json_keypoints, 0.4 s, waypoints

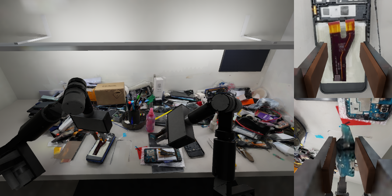R 557 -51 112, 26 60 -76, -96 8 -26, 17. L 593 212 75, 18 -4 -98, -21 -98 0, 30. Base. Camera 127 1 557, 86 -1 -50, -1 -100 0
{"right": {"points": [526.2, -122.9, 203.2, 574.6, -52.5, 116.8, 539.0, -49.5, 107.3]}, "left": {"points": [570.9, 216.4, 193.3, 587.2, 187.5, 75.3, 597.9, 236.8, 75.5]}, "base": [0.0, 0.0, 0.000]}

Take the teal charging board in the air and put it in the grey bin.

{"right": {"points": [526.0, -122.8, 203.2, 566.4, -51.8, 114.7, 547.1, -50.2, 109.4]}, "left": {"points": [564.6, 165.4, 212.6, 573.4, 128.2, 96.2, 603.7, 167.9, 96.5]}}
